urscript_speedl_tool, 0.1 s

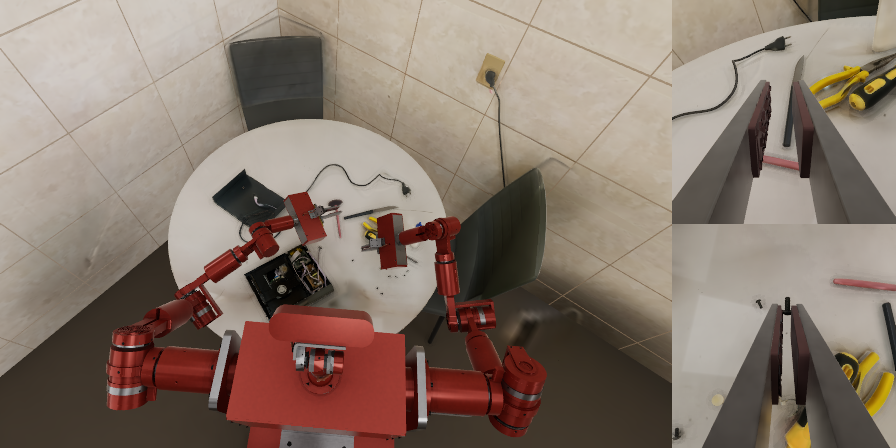R 128 1137 581, -52 82 23, -7 -31 95, 5. L 30 1098 704, 78 39 48, 41 26 -87, 12. Camera 1225, 2 86 51, 100 -3 0

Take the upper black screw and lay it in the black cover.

speedl(in_tool([0.000, 0.000, 0.000, 0.00, 0.00, 0.00]), a=5) # right
rq_move(255) # right
speedl(in_tool([0.065, 0.368, 0.041, -0.74, 0.01, 0.46]), a=5) # left
rq_move(225) # left
